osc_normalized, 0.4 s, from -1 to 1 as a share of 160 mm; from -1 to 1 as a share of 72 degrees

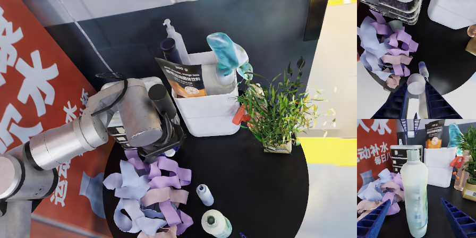R 217 -131 189, 85 52 -1, 52 -85 0, 97. L 432 18 330, 12 6 -99, 43 -90 0, 31. Camera 158 -219 1063, 44 26 -86, 11 -96 -24

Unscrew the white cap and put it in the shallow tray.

[-0.001, -0.001, 0.000, 0.000, 0.000, 0.000, -0.88, 0.294, 0.220, -0.013, 0.017, -0.050, -0.123, 1.00]
